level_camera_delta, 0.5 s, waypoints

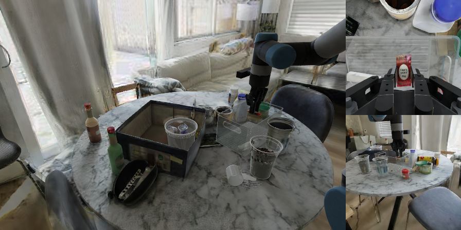R 336 401 817, 0 100 0, 77 0 64, 23. Camera 520, -1 46 89, 100 3 0

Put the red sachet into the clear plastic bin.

R499587498499500500478
